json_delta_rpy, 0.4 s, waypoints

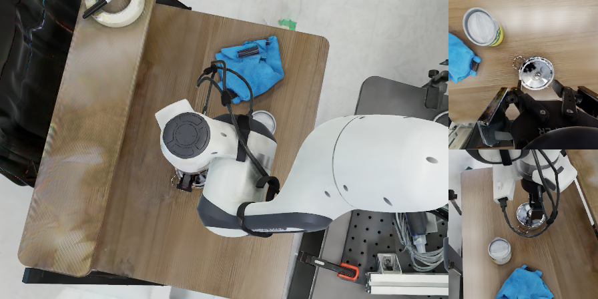R 642 24 85, 0 0 -100, -3 100 0, 66. Camera 551 118 1175, 4 -12 -99, -95 -30 0

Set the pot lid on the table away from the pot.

{"arm": {"position": {"x": -2.1, "y": 5.0, "z": -29.0}, "rotation": {"roll": 0.0, "pitch": 0.3, "yaw": 0.1}}}
